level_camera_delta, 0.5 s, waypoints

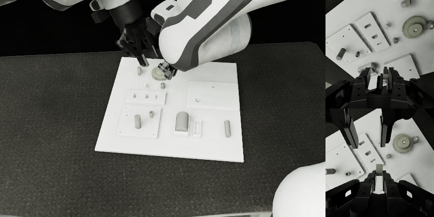R 15 582 665, -21 95 22, 63 -4 78, 11. L -47 551 693, 38 89 -25, 56 -1 83, 33. Camera 706, -1 74 67, 100 1 0

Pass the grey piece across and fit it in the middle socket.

R480500494500488504489 L500500500500500500501
